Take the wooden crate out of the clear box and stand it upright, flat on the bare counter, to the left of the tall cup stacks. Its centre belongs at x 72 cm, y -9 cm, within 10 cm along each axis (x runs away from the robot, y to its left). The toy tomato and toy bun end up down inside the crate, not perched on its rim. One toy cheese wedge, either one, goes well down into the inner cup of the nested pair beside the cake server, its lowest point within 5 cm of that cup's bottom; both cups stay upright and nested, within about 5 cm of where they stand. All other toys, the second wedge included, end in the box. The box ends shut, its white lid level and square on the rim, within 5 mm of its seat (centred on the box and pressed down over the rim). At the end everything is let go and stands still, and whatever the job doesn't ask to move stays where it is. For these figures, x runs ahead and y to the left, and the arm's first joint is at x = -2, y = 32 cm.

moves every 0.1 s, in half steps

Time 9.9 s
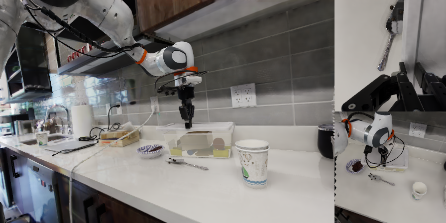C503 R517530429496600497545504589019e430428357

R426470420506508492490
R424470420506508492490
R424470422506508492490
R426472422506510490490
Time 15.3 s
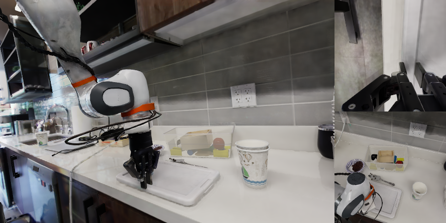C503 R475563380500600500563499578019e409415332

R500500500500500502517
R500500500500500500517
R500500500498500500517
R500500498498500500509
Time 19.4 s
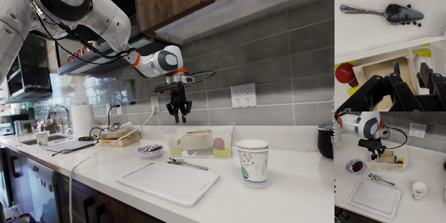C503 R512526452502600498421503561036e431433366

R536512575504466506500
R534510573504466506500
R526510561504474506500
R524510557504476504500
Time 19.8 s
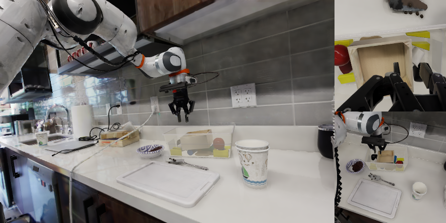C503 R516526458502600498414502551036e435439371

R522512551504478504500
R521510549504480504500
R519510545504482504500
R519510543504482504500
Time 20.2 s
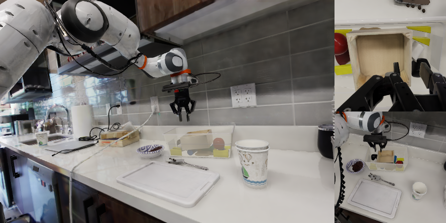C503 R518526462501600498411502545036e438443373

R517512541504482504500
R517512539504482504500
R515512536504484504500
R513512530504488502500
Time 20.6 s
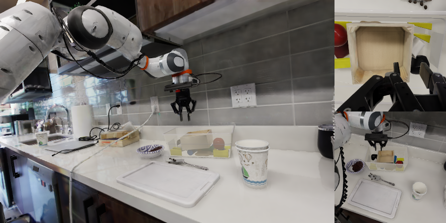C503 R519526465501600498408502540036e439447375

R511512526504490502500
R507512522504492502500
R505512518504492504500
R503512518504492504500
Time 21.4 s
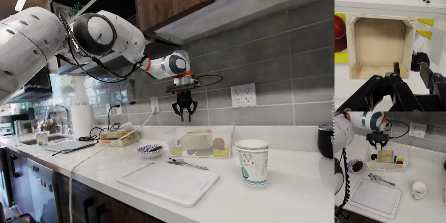C503 R520527468500600499407500536036e442450377

R500500504
R498498502
R496496500
R496498500
R496498498
R496498498
R496498498
R496498498
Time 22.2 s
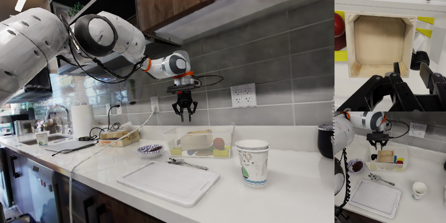C503 R521527468500600500407500536036e442451377

hold
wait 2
R490520496498504496500
R482544495496508490500
R478564495496510486500
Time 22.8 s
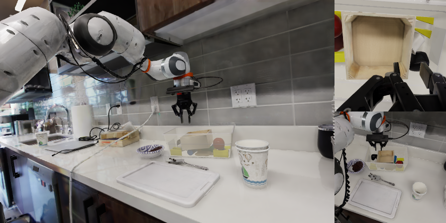C503 R519530469500600500407500537036e441450377

R476576493494512484500
R482556487494510486500
R492550486494508488500
R500540486496506490500
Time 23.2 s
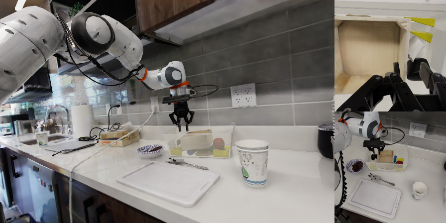C503 R516540469503600499408503539036e439449378

R504538486498504492500
R506530488498504492500
R506528490498504492500
R508526494498504492500
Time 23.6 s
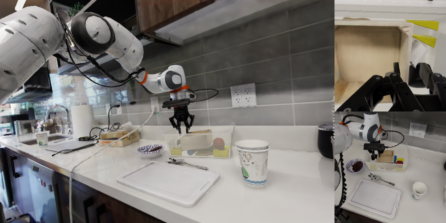C503 R516545468504600499408504540036e439449378

R508524496498504492500
R508524496498504492500
R510526498498504492500
R510526498498504492500
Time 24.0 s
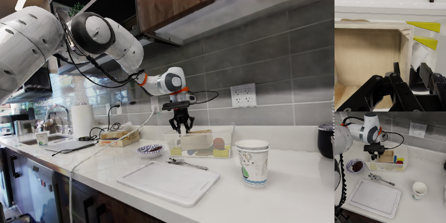C503 R515547468504600499408504540036e439449378

R510528498498504492500
R512524500498504492500
R512518500496504492500
R514514502496504492464
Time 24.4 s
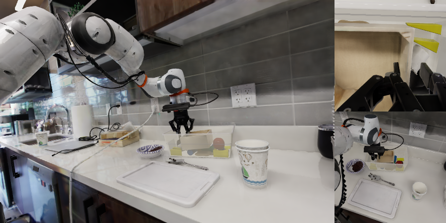C503 R515549467504600499408504540036e439449378

R514512502498504492464
R514510502498504492468
R514510502498504492477
R510510502498502494487
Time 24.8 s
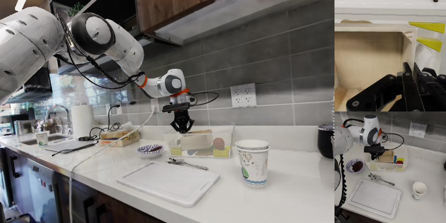C503 R516549467506600499409506541006e439449378

R504510504498502496494
R504510504498500498494
R504508502500500500494
R504508502
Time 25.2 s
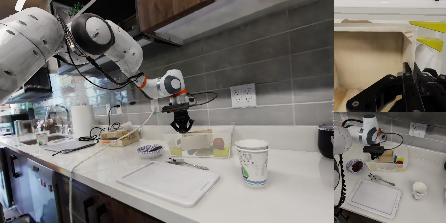C503 R516549467507600498409508541006e439449379

R504508502
R504508502
R502508502
R502508502
R502508502
R502508502
R502508502
R502506502
R502506502
R502506502
R502506502
R502506502
R502506502
R502506502
R502506502
R502506502
R502478502
R502450502
R502422502
R500396502
R498378496
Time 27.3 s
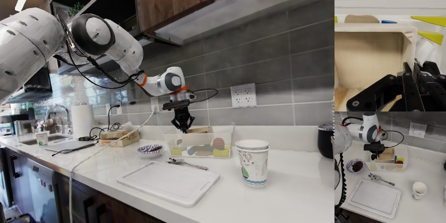C503 R518544469508600499409508541006e439449378

R494368490
R501370476
R509376462498500504494
R526400445498502506494
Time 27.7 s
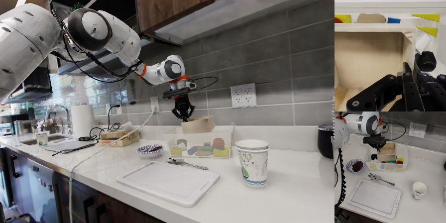C503 R520532468509600499410509542006e438447377

R536420431498504506494
R544442421500504508494
R544456419500504508494
R542462419502504510494
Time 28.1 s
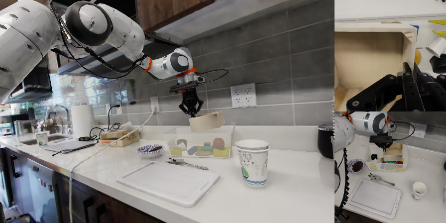C503 R530526458509600498412509547006e441445373

R538464421502504510494
R536464423502502510494
R534462425502502510494
R534462427502502510494
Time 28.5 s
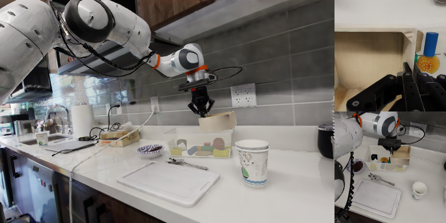C503 R540526446507600498415507551006e444445369

R536462429502502508494
R540462429504502508494
R540464431504502508494
R542464431504504510494
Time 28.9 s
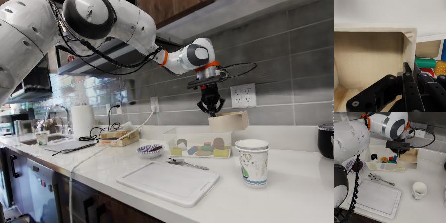C503 R548526435506600498417506555006e447446366

R544466433504504510494
R548468435504502508494
R548470437504502508494
R548470437504502508494
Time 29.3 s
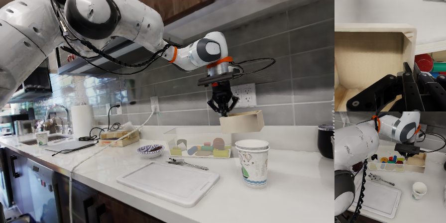C503 R558525424504600498420505559006e452448363

R550470437504502508494
R550476439504502508494
R550482441504504508494
R546502449504502508494
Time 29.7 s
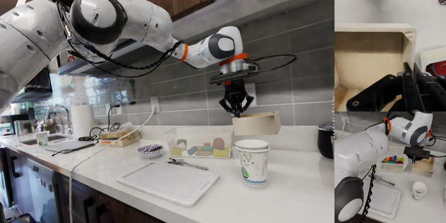C503 R566527414503600498422503563006e457453360

R541518455504502506494
R529538469504498506494
R519548481504496504494
R510554494506494502494
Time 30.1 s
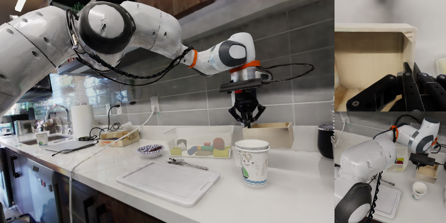C503 R571537407500600498424502565006e462459359

R504556504506494502494
R498530506506494502494
R494526504506496502494
R494520504506496500494
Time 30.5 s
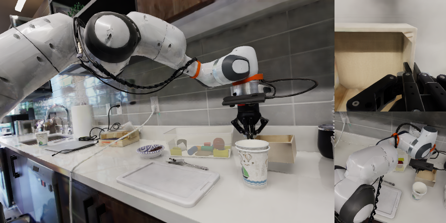C503 R573548408500600497424502565006e463464360

R492518504506496502494
R490506504506496502494
R490502504506494502494
R490496504506494502494
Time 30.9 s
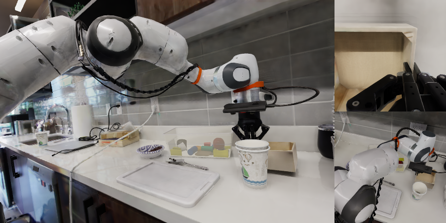C503 R573554407500600497424502565006e464466360

R490494506506494502494
R490492506506496502494
R490492506506496502494
R490492506506496502494
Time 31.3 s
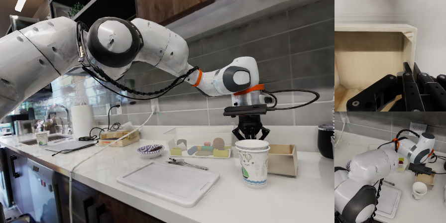C503 R573556407501600497424502564006e464466361

R490498506506496502494
R490500506506496502494
R488498506506496502494
R488498506506496502494
R488498506506496502494
R488498506506496504494
R486498506506496504494
R486498506506496504494
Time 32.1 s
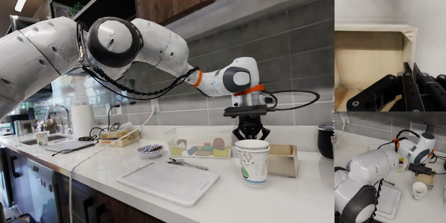C503 R573557407501600498424502564006e464466361

R486498506506496504494
R486498506504496504494
R486498504
R486498504
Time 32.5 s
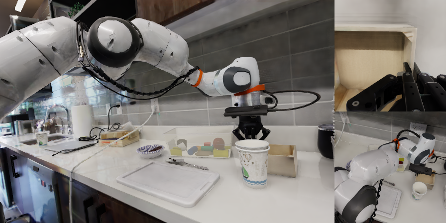C503 R573557408501600499423502564006e464466360

R486498504
R488498504
R488498504
R488498504502498502524
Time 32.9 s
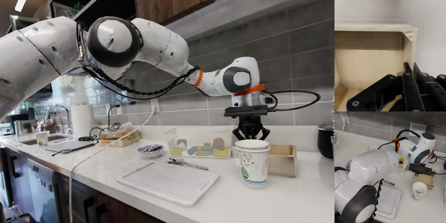C503 R573557408501600499423501563006e464466360

R488498504502500502524
R488498502502500502523
R496486500502500500514
R504476498500500498505
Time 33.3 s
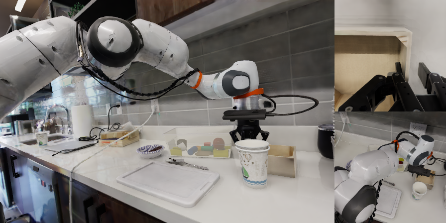C503 R571559408499600500422499563030e464466360

R504474498
R502482496
R500492494
R498502494
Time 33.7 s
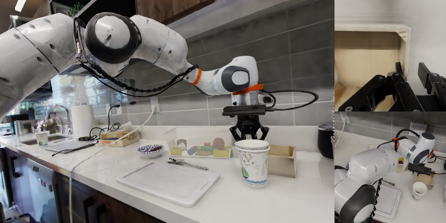C503 R571556409500600501422500563030e463464360

R500506494
R500506496
R502504496
R504474496
R506446496
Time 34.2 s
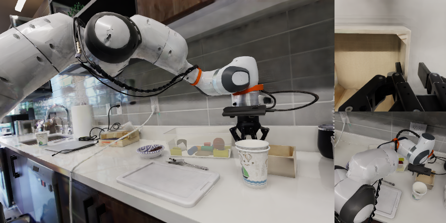C503 R571556408500600500423500563030e463463360

R504420498500498500500
R502402498500496500500
R500396500498494500500
R498398502498494500500
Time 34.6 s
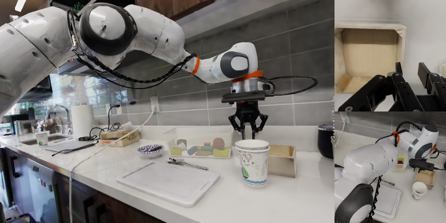C503 R571542408500600501421499562030e462459359

R492406510498492500500
R487412518498492500500
R475426535498492500540
R464438551496492500540
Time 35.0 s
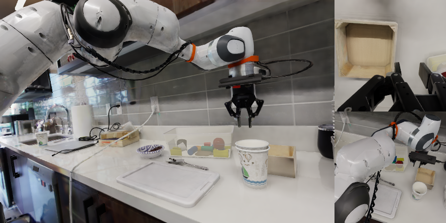C503 R568530410500600502419499559037e459455359

R456458565496492500540
R450472573496492500538
R448484574496494500528
R446490572496498500519
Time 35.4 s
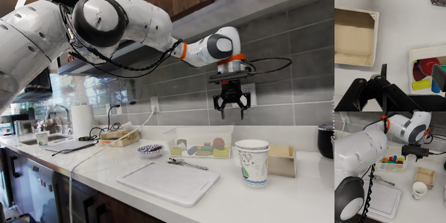C503 R562525420499600502416499554069e457453361

R444492568496500500510
R442492566496500500500
R440492566496500498500
R440492566498500498500
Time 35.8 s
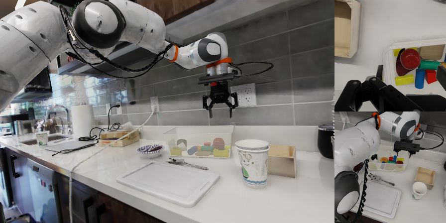C503 R553525433499600501414498550079e453452365

R440492566498500498500
R444492566498500498500
R446494566498500496500
R446494568
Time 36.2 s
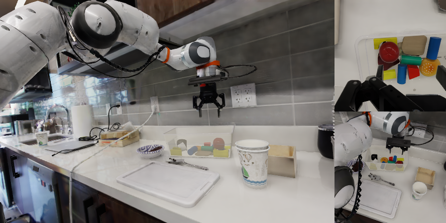C503 R543524443498600501412498547079e450450369

R446494568498500496500
R448494570
R465496549
R471496545498502496500
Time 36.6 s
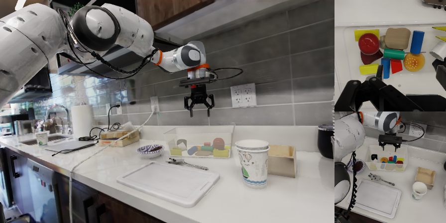C503 R535523453498600500411498545079e447450372

R475494541
R475494541500502496500
R483494533
R487494532
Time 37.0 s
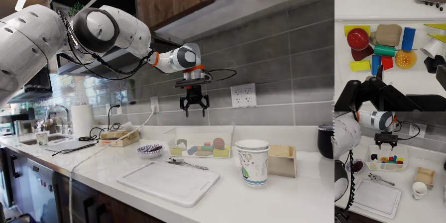C503 R531523458498600500410498543079e445450373

R491494528
R491494528498504496500
R493494528
R493492528
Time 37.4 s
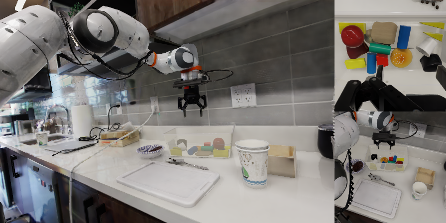C503 R528523460498600500409498542079e444450374

R495494526500506496500
R495496526498506498500
R497496522
R501496520498506498500
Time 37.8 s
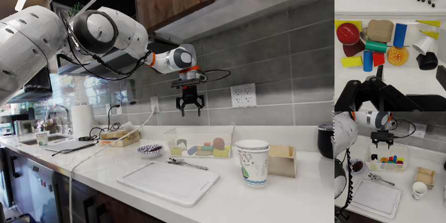C503 R526522462498600501409498542079e444450375

R504498516498506498500
R508500514498506498500
R508502512498506498500
R508502512498506498500
R508502512498506498500
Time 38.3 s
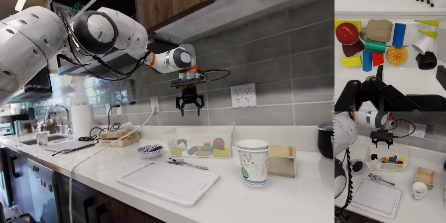C503 R526522462498600500409498542079e444451375

R508500512
R508496512
R506494508
R504492504
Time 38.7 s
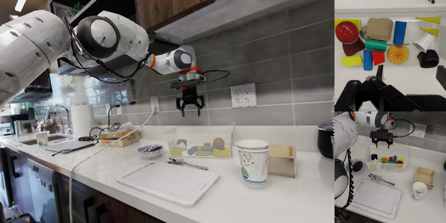C503 R527523464499600500410499544079e444453377

R502494500
hold
hold
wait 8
R502520504500484500500
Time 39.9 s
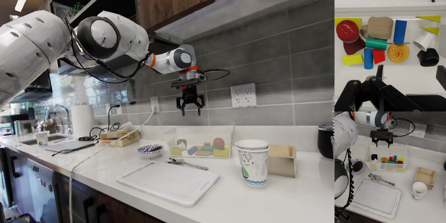C503 R527522464500600500410500544079e445453377

R506538508502468500500
R510554516504454500500
R513564522506446500500
R517566527506444498500
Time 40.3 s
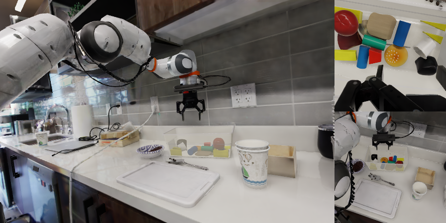C503 R527530465498600499403498525079e446456378

R521566529508442498500
R523562531508442498500
R525560535510442498500
R525558535510444496500
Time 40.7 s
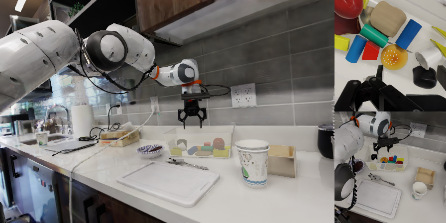C503 R528540466497600499400497497079e448461379

R525560535510444496500
R523568533510460496500
R523576531508474496500
R521556527508486496500
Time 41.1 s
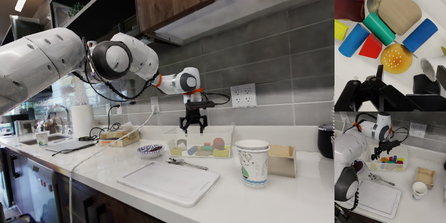C503 R528550468497600500402497480079e450467380

R519554525508492496500
R517548525508494496500
R515546522506494496500
R513534520506494496500
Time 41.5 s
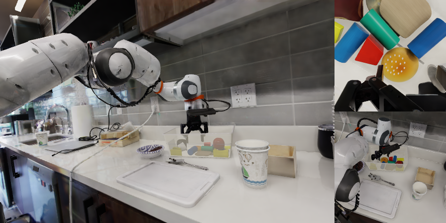C503 R529558469497600500402497479079e451471381

R513530520506494496500
R513526520508496496500
R515524520508496496500
R513522518506496496500
